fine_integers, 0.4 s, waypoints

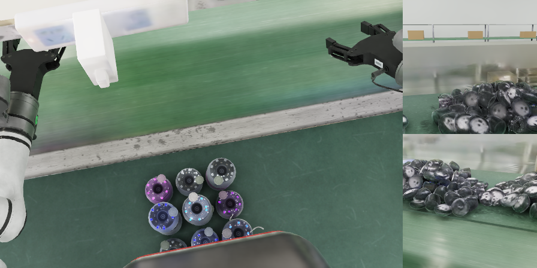R 432 -317 155, 78 23 -58, 28 -96 0, 66. L 528 225 162, 96 -14 -26, -14 -99 0, 66. Camera 118 8 783, 28 -5 -96, -18 -98 0
43166,-31722,15542,-26591,-3786,-13689,6560,52781,22528,16223,24189,-1779,18583,6560

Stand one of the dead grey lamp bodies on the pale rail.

40735,-30412,15222,-26105,-5118,-13294,6560,49165,22032,15837,23917,-3263,17490,6560
